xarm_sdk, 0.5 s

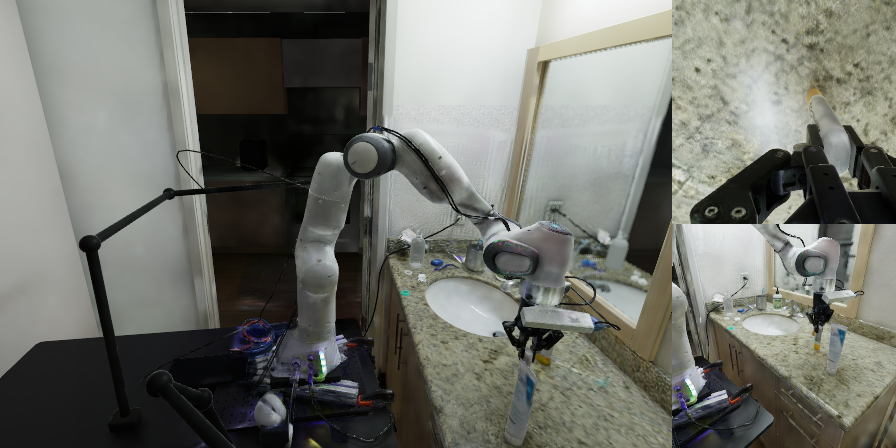R 513 -232 103, 0 0 -100, -94 33 -1, 21. Camera -60 -880 704, 13 94 -33, 99 -13 0
arm.set_servo_cartesian([512.5, -232.1, 103.3, -179.7, -0.2, -109.6])
arm.set_gripper_position(203)

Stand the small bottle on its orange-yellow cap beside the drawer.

arm.set_servo_cartesian([533.6, -279.5, 140.8, -179.8, 0.0, -109.6])
arm.set_gripper_position(0)
